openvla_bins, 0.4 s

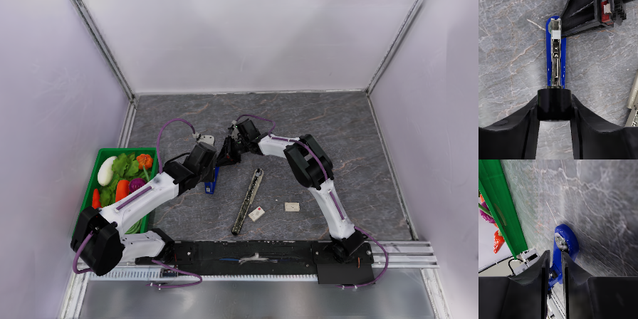R -89 10 1077, -83 26 50, 56 41 72, 12. L -115 42 946, 11 -20 97, 99 11 -9, 28. Camera 963, -3 -49 -87

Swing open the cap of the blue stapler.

128 128 128 128 128 128 54 128 128 128 128 128 128 65
